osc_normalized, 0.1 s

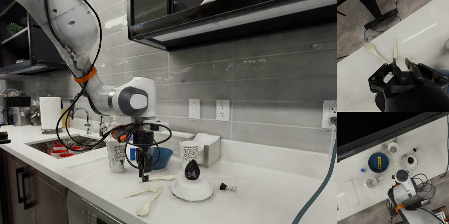R 505 47 53, -2 -2 -100, 40 92 -2, 40. Camera 104 -437 345, 74 67 -10, 67 -74 -1

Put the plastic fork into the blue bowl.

[-0.013, -0.010, -0.016, 0.000, 0.000, 0.000, 0.11]
